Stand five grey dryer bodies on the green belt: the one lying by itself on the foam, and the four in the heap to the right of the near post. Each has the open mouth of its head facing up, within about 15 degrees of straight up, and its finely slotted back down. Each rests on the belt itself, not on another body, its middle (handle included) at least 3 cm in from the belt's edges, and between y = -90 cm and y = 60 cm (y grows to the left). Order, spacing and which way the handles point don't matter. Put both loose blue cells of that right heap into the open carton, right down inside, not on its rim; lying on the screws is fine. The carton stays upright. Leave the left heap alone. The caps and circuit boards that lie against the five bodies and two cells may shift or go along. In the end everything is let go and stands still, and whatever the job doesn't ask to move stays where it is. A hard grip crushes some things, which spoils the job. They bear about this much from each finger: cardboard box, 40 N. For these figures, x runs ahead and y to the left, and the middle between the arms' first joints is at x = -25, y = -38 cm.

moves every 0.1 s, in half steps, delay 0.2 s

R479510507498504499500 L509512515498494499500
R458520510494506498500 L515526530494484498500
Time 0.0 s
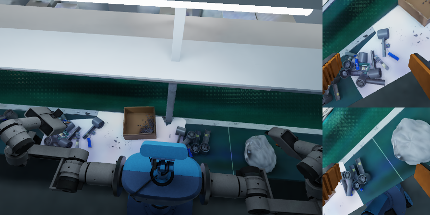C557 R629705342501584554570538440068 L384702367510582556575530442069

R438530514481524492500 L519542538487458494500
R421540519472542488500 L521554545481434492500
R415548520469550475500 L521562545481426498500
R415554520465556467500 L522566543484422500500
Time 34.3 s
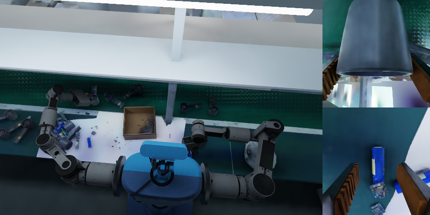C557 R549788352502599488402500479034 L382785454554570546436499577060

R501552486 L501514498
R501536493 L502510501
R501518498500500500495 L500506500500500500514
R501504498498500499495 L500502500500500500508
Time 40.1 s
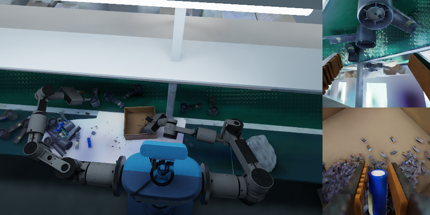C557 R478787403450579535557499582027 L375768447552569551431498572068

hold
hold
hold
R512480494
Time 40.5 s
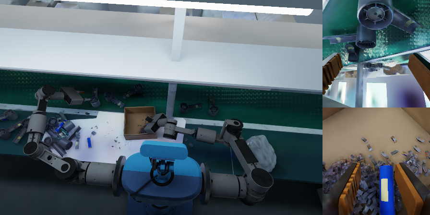C557 R478787403450579535557499582031 L375768447552569551431498572068

R522462489498502499500
R539448477480522502500
R551438461464542507500
R556458458453556508500
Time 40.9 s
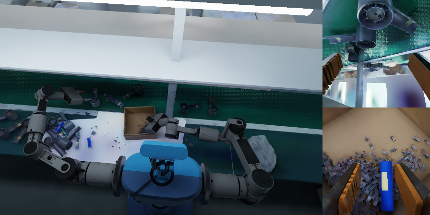C557 R482781399451581533563506578031 L375768447552569551431498572068

R561480456445566508500
R565494447443570504500
R568498444445572502500
R572506442447574499500
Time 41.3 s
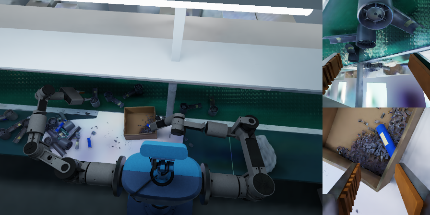C557 R495775388460589520589534530031 L375768447552569551431498572068

R577512439448574494500
R577518436449574490500
R575522435450576486500
R574528436455572482500
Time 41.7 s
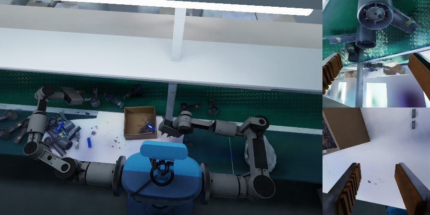C557 R511778374470595502587529461031 L375768447552569551431498572068

R574532439461566482500
R557528454476540488500
R542522470489516494500
R521512486497508498500
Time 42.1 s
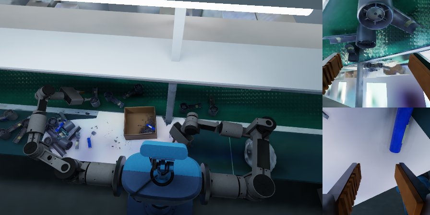C557 R526783361478597487561503421031 L375768447552569551431498572068

R504504498
hold
hold
hold
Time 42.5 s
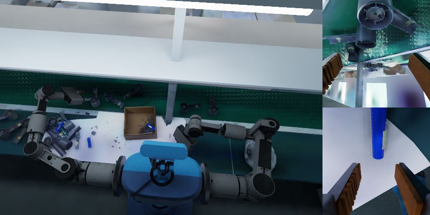C557 R529785360479597486559501419031 L375768447552569551431498572068

R498516499
R497534495
R492552491
R489562491
R492548494
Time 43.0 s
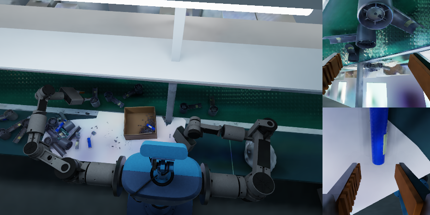C557 R528792359479597486558501419031 L375768447552569551431498572068

R494534495
R497516498499500502495
R498504499499500502495
R499500502500500500491
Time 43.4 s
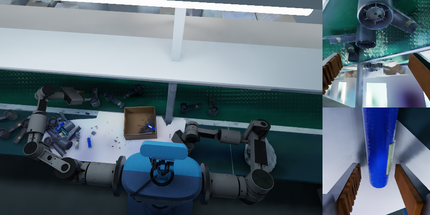C557 R527800358479597486558501419028 L375768447552569551431498572068

R500500500500500500491
R500500500500500500491
R500500500500500500491
R500500500500500500491
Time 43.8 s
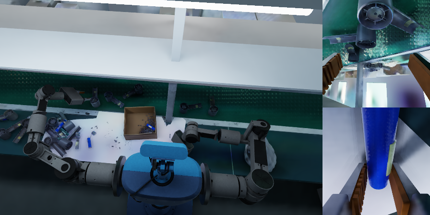C557 R527800358479597486558501419018 L375768447552569551431498572068

R500500500500500500495
R500500500500500500495
R500500500500500500495
R500500500500500500505
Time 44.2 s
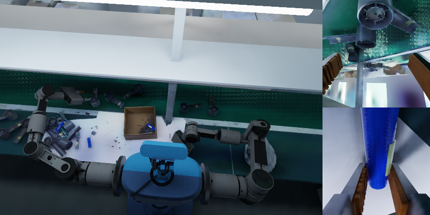C557 R527800358479597486558501419018 L375768447552569551431498572068

R500480500
R500458500
R474438523
R447422544500502500500
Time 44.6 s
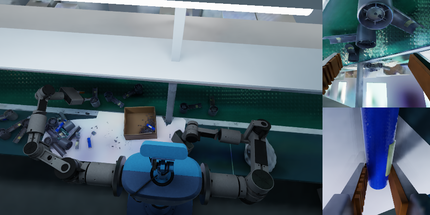C557 R526795358478597485558501419018 L375768447552569551431498572068

R421426560501522508500
R407436569500540516500
R401446572498550524500
R397452571498558529500
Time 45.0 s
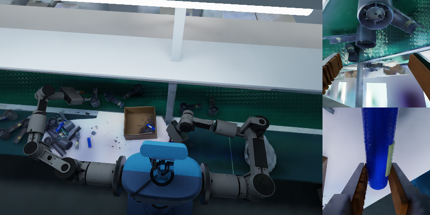C557 R509779373468594491539504408018 L375768447552569551431498572068

R396460570494558531500
R392466568492552532500
R389478562494548533500
R384490559494546536500
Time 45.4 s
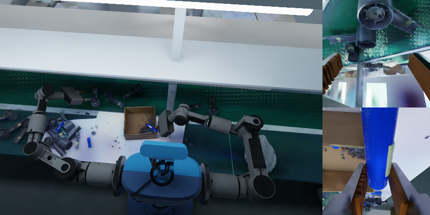C557 R488771387447585504500504400018 L375768447552569551431498572068

R397530543500528528500
R411566529507514521500
R440566514503508510500
R467554509
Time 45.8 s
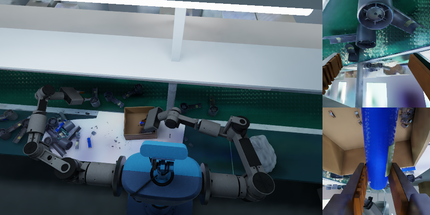C557 R466776398432571519475501403018 L375768447552569551431498572068

R483526505
R494506498
hold
hold
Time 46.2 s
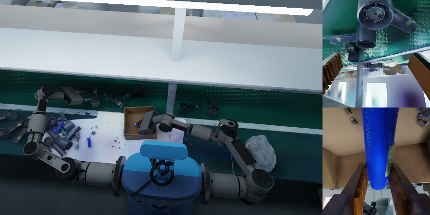C557 R462783399432571519473501404018 L375768447552569551431498572068

hold
R500510500
R500522500
R500522500
R500518500
R498508499502500501514
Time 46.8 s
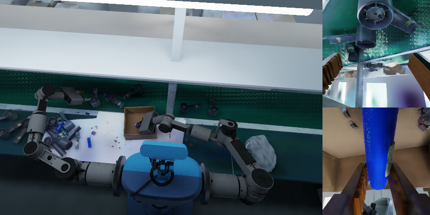C557 R462786399432571519473501404018 L375768447552569551431498572068

R498502499502500501514
hold
hold
hold
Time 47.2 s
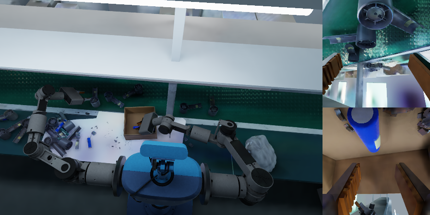C557 R461787398432570519474502403031 L375768447552569551431498572068

hold
R511488499
R520476498
R531452497
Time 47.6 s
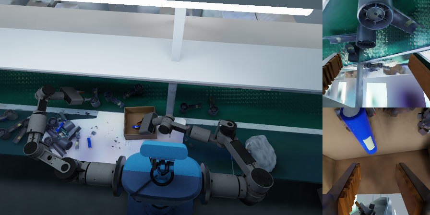C557 R462786398431570519474501403031 L375768447552569551431498572068

R537434491
R534428496
R528426497
R520446498498500499536
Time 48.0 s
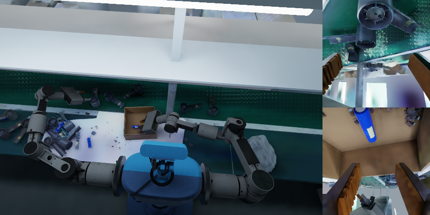C557 R468774396431570519474501403031 L375768447552569551431498572068

R512464502500500500536
R506484499500500500510
hold
hold
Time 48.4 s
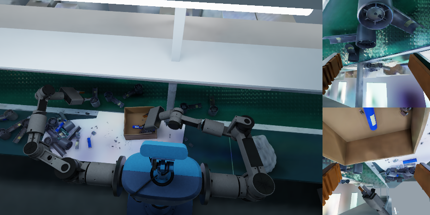C557 R471765396432570519474501403068 L375768447552569551431498572068

hold
hold
hold
hold
